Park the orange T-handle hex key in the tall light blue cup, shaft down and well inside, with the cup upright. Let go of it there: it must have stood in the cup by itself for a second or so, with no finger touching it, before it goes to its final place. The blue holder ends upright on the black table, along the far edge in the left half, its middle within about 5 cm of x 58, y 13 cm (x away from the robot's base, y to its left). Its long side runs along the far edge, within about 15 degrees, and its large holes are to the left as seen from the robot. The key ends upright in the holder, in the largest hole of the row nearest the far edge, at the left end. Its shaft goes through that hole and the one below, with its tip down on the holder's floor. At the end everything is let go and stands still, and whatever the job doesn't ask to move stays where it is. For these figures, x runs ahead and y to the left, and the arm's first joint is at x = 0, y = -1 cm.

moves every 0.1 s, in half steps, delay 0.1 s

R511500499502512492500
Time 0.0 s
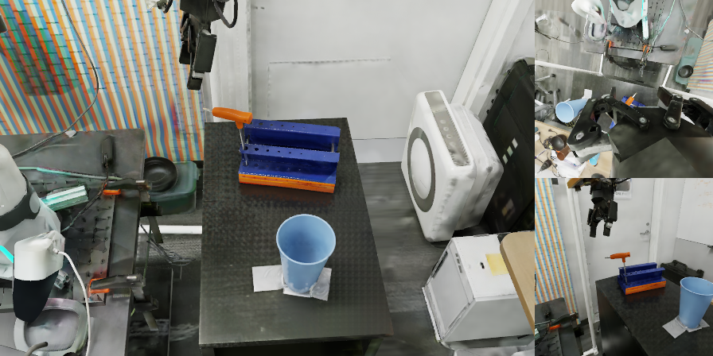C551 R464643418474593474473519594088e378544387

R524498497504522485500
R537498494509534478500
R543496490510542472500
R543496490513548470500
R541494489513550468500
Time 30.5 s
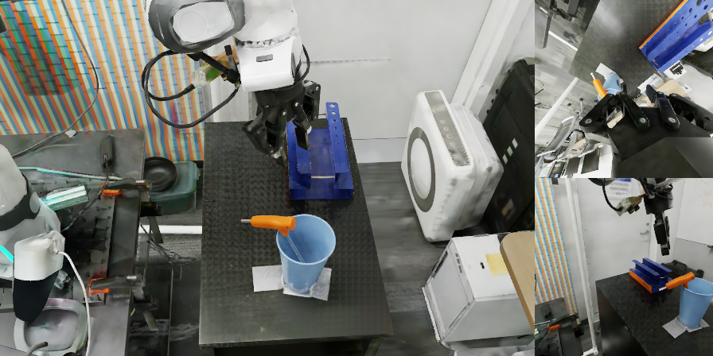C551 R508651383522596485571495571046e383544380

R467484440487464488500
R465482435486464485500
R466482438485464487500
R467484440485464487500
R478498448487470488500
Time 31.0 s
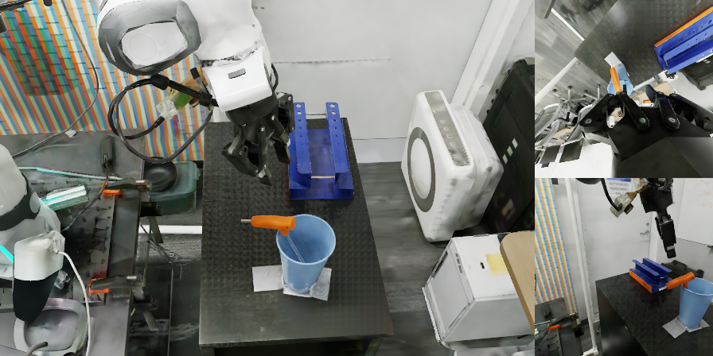C551 R501648372529594485554497584046e372545376

R490508457489474488500
R499518466490480491500
R504520472490484493500
R507518475492486493500
R511516476492488493500
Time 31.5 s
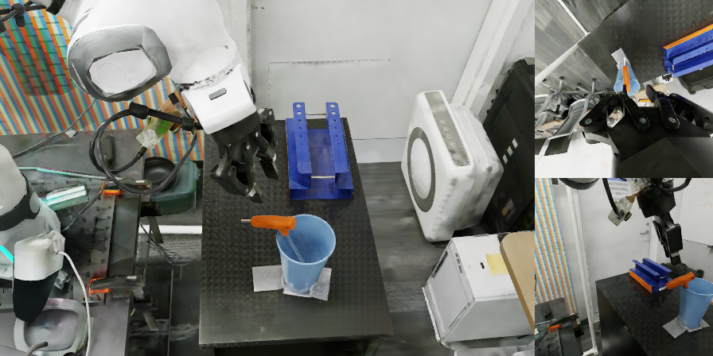C551 R498650366535593486544497590046e366546375

R511514476492488493500
R514516475491488495500
R514516475491490495500
R514512479493492496500
R515510484493492496500
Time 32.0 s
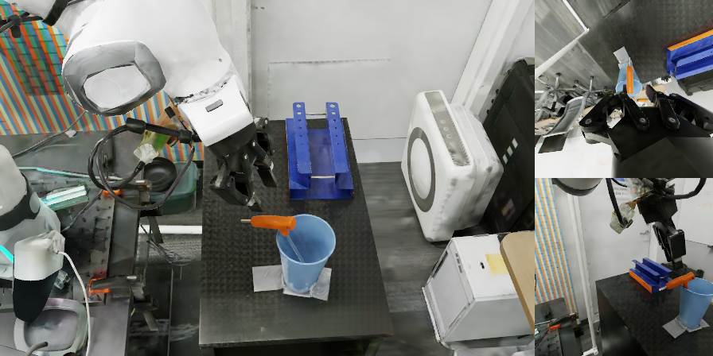C551 R497652363536592486541498591046e366546374

R514506487493494496500
R514504489493494496500
R514504489493494496500
R514504489493496496500
R511504491494496498500
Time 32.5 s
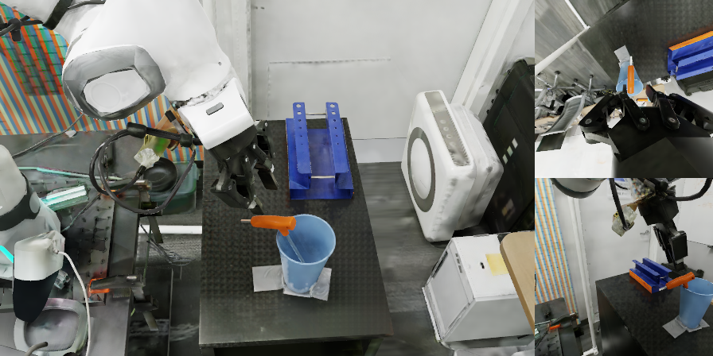C551 R498652363538592485539499592046e367546374

R508504494
R507502498
R504498499
R504496499
R502494499
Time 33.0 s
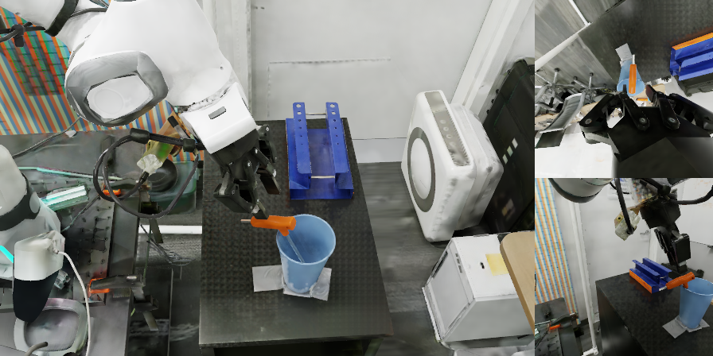C551 R499653361538591484538500593046e369545375

R502494499
R502496501
hold
hold
hold
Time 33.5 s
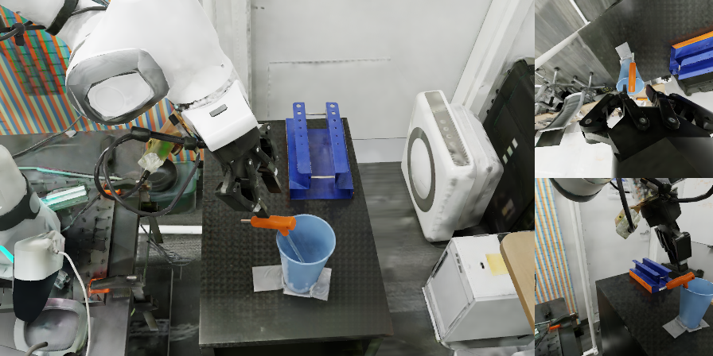C551 R499653362539591484537500593046e369545375

hold
R506518493502498501500
R512534489504496499500
R518548487504494499500
R525558486506496500500
R522552490506498500492
R522544496504500499492
R519528499504500499492
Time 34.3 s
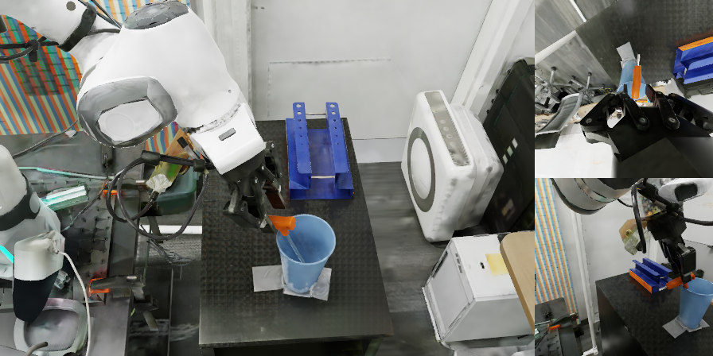C551 R501660359538591486535500594041e376545375

R516518501
R512510501
R510504501
R506502502506500495500
R506500502506500495500
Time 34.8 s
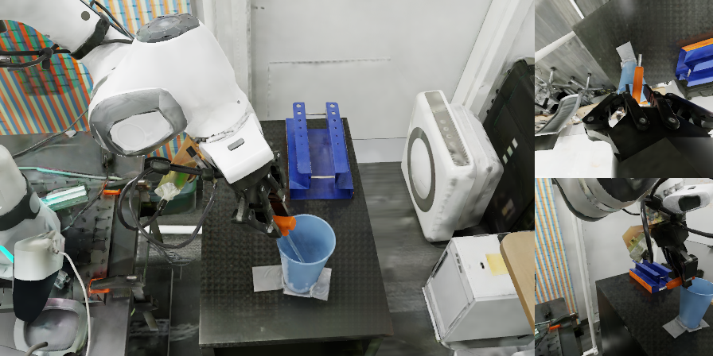C551 R503663359538591486534501594035e381544375

R503500503
R503500505
R500502506502500499464
R500502508502500499464
R498502508502500501467
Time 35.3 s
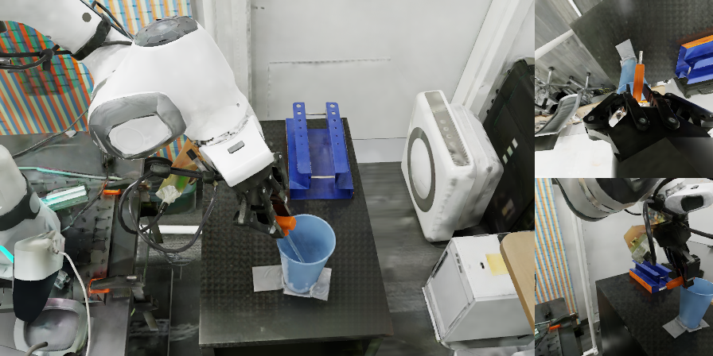C551 R504663358539591487535499594028e382544375

R496502505502500501478
R496502505502500501481
R496502505500500500481
R495474503504500507481
R493444502506500514490
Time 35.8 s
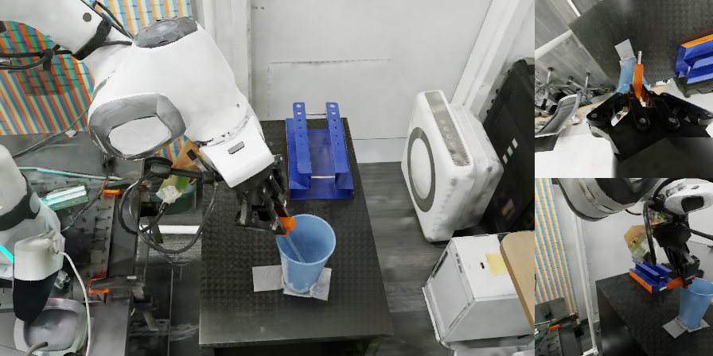C551 R504663358539591487535498594019e381545374

R494398498510498524490
R498354493511498528490
R505324489511498526490
R510314486510498524490
R515318490508498521490
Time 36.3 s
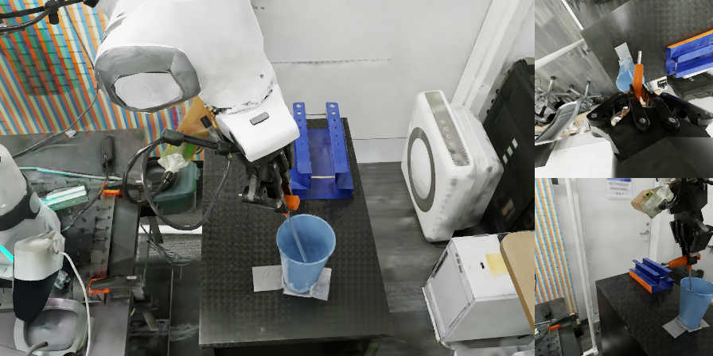C551 R504645359526596494535496594019e376545372

R519324493506500521490
R525366522503500518490
R528404546502502515490
R533438566500502515490
R525466551496504513490
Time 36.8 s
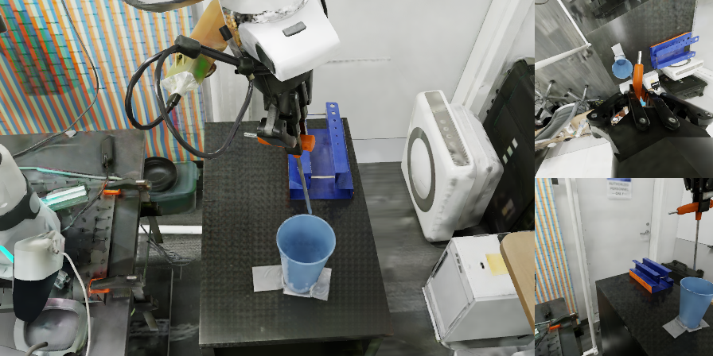C551 R508619363519598500533493594019e376545372

R524482555495506511490
R522492561495508509490
R520496575498508508490
R515494563498510508490
R514492565496510505490
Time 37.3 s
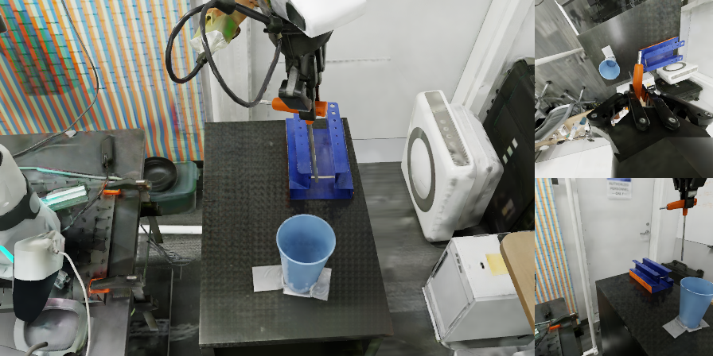C551 R512618377515599501531495595019e382544375

R516492567496510505490
R519492576496510505490
R517492563496510505490
R518494566496510505490
R520494568496510505490
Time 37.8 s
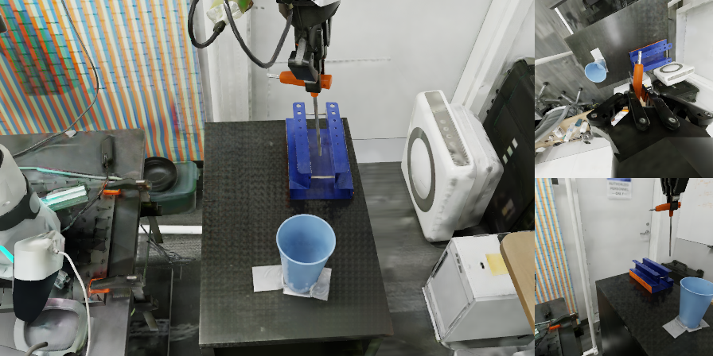C551 R515620391514599501531495595019e387544378

R523494578498510506490
R519492564498508506490
R520494566496508505490
R522494569496510505490
R523494580496510505490
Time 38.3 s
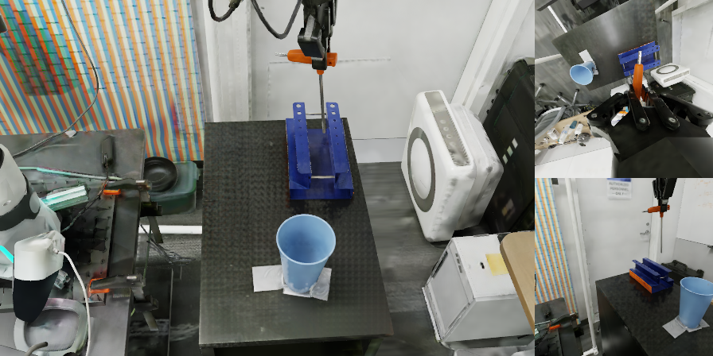C551 R519621406513599501531495595019e392545381

R518494566496510505490
R520494568496510505490
R522494569496510505490
R523494578498510506490
R521492564496510505490
